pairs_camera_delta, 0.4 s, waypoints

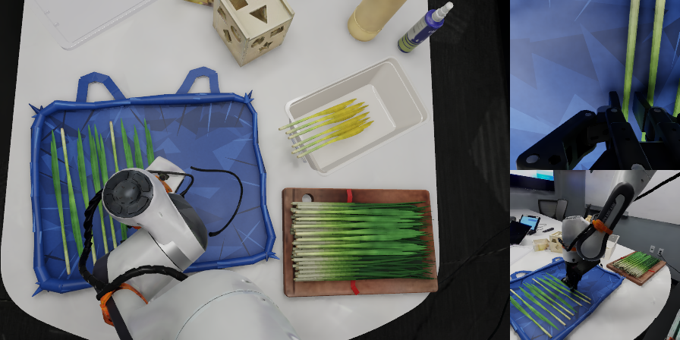R -228 94 806, -15 18 97, -97 18 -18, 19. Camera 853, 15 -17 -97

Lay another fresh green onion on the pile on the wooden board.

position x=+1 y=-1 z=-6 rotation rx=+0.1 ry=+0.1 rz=+0.1 grip=-19
